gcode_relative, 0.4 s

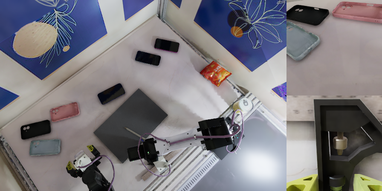R 160 23 19, -13 1 -99, 7 100 0, 28. L 384 288 82, 92 8 -39, 3 -99 -14, 93. Camera 195 58 999, 22 -20 -96, -66 -75 0

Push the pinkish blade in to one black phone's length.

T1 G91 G1 X21.3 Y-19.2 Z19.8 A-0.4 B0.2 C-6.6 S0.0
T2 G91 G1 X-27.3 Y-31.7 Z3.6 A1.2 B6.0 C-7.3 S92.8
